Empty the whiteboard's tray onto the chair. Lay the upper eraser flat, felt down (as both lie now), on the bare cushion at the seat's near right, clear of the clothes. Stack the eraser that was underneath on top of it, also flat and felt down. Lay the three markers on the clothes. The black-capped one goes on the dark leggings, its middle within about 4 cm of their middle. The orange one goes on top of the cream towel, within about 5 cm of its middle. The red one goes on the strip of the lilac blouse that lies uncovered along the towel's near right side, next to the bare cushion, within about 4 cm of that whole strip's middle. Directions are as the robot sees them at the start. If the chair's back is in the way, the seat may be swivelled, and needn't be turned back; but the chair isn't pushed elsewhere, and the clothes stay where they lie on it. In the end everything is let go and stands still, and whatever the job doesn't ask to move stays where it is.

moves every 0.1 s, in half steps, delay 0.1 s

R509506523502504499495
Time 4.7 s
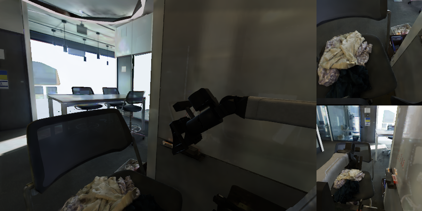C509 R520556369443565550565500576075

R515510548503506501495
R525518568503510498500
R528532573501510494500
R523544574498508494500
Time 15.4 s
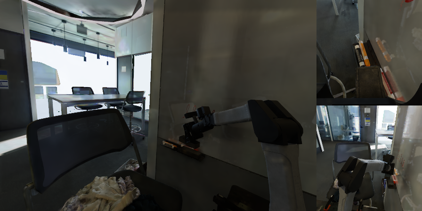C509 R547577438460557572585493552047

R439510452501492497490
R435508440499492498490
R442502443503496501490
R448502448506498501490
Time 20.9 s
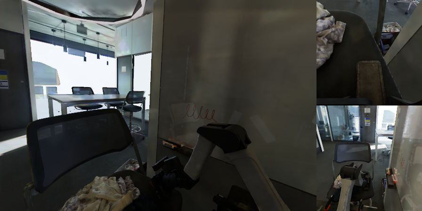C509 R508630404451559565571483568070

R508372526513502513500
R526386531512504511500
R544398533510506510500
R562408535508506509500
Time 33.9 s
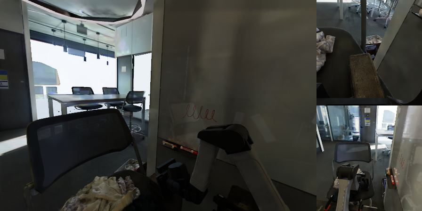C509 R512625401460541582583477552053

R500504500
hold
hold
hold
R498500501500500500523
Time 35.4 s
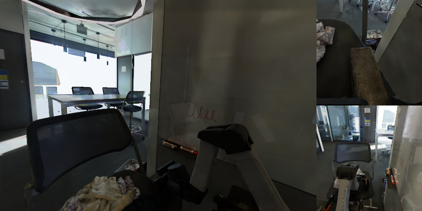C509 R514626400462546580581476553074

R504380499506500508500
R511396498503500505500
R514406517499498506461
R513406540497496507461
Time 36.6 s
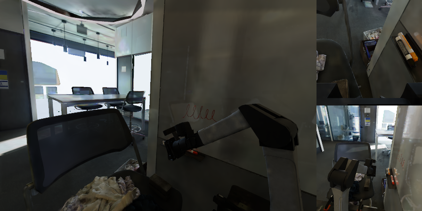C509 R520591418459556571579484559034

R516450566489486502500
R516456566488486501500
R524462571489486502500
R527464576492486503500
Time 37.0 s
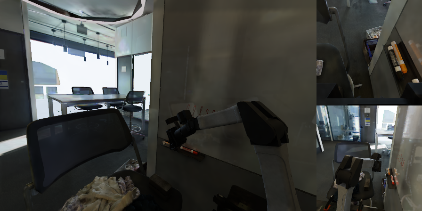C509 R523582431456563564576489564034

R522478553495490503500
R525496544498492504500
R524510535497492502500
R530516537496492501500
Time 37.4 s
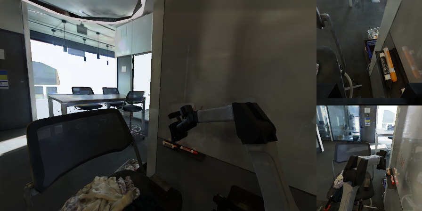C509 R526579438453564562575491566034

R529512531
R527510525
R522506521
R519506521
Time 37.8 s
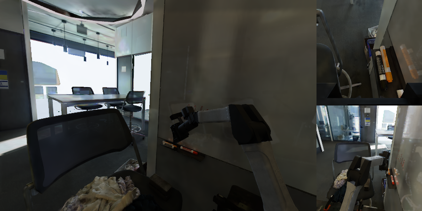C509 R529582442453565559574492567034

R522508521
R522508521
R522506521
R523504523
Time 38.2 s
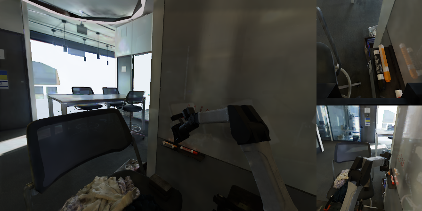C509 R531584444452566559573493568034

R519502521
R517500518
R513498515
R512496514
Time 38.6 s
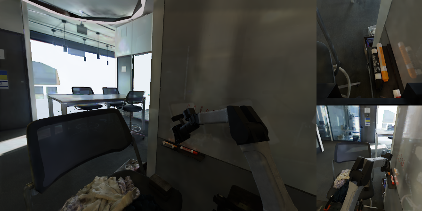C509 R532585445452566558573493568034

R512496514
R512496514
R512496514
R511496512
R506498505
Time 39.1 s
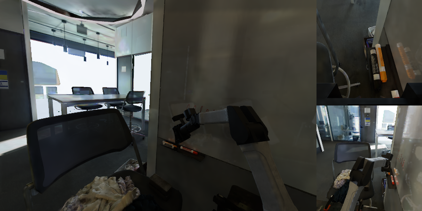C509 R533585446452565559573493568034

hold
hold
hold
hold
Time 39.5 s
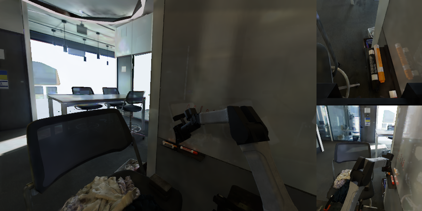C509 R534585446451565559573493568034

R496516515
R494530531
R496530527
R499536523
R500528524
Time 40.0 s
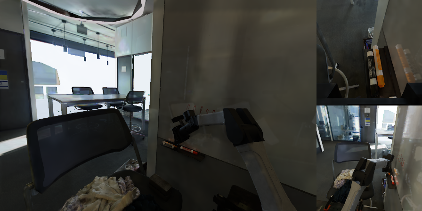C509 R533589450451565559573493568034

R498518526
R499520520
R500520514
R501520512
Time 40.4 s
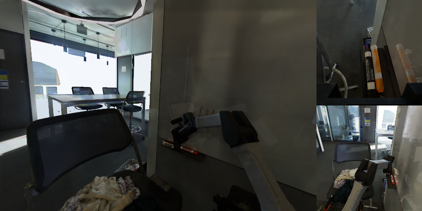C509 R532593454451565559573493568034

R503514508
R503512508
R503512508
R501514509
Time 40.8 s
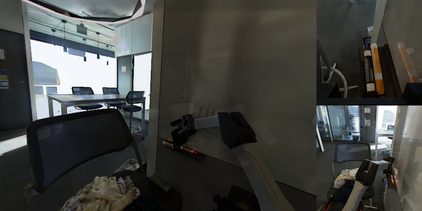C509 R532596455451565559573493568034

R502516506
R502514503
R502508503
R504504502
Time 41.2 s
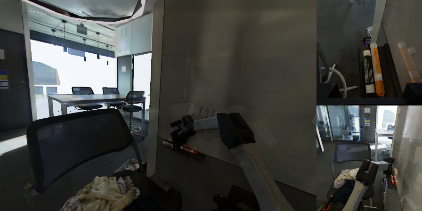C509 R531598455451565559573493568034

R504502502
R504502502
R504502502
hold
R501504502500502500489
R500506500500502500489
R500508500500502500495
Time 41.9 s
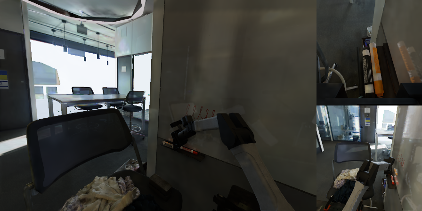C509 R532598456451564559573492568024

R501512497
R501512494497502499478
R503514493497502499481
R502516492496502498486
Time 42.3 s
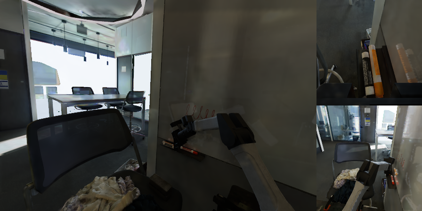C509 R531597457451563560573492568015

R503516491496502498486
R503516491494502499486
R501508487
R500496486
R499476477
R497458471
R497438463
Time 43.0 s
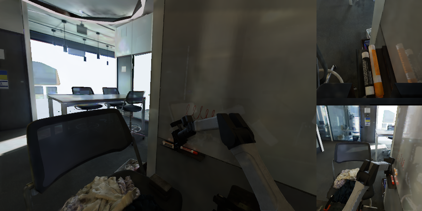C509 R532597456451564560573492568015

R495420460
R495422472
R492426484508500502490
R489434488509500503490
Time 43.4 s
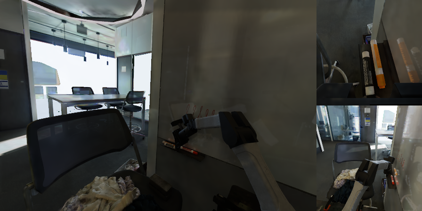C509 R533595453453567557574494567015

R489440488508500502490
R489440488509500503490
R489440488509498503490
R489444491508498504490
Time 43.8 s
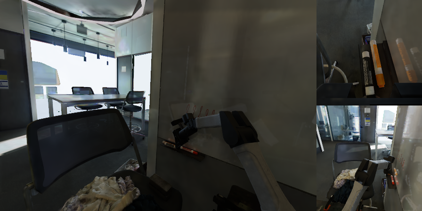C509 R533594452453567558574493567015

R489458495507498503490
R493480497
hold
R500506500
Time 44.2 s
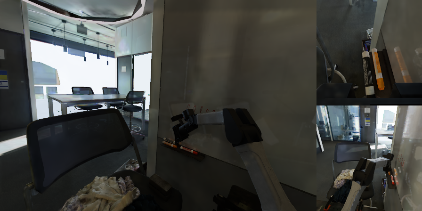C509 R532587451452564560573492568015

R501504502
R501506502
R501504502
R501504502
R501504502
R501504502
R501504502
R501504502
R492504474499498503490
R483504446502496506490
R476502419501494509490
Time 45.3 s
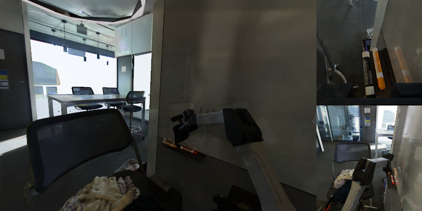C509 R532588450452564560573492568015

R468486410504492509490
R464474411506492513490
R466476414506492513490
R469488412503492512490
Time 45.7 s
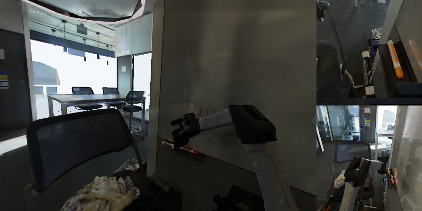C509 R528589436448561559571494570015

R471500411502492511490
R470506409501492512490
R471506411501494512490
R472506413502494511490
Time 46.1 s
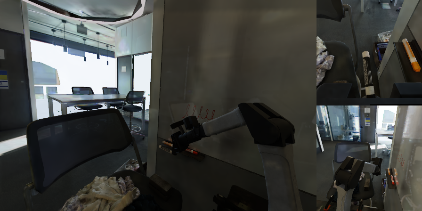C509 R523589422442557558569496573015

R475506413502494511490
R476508415502496511490
R479510415502496511490
R479512415501496509490
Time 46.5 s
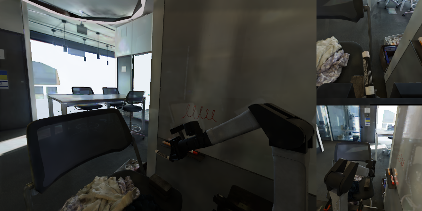C509 R518590408436552556565498576015

R479512415501498509490
R480512417504498509490
R481514416504498509490
R483516418501498509490
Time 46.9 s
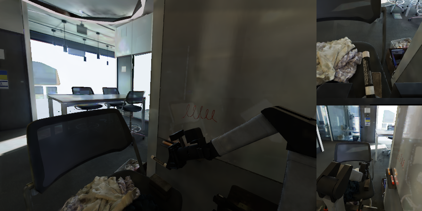C509 R513592394431547554561500579015

R484518419500500507490
R485516421500500507490
R485516421501500509490
R486520422503500508490
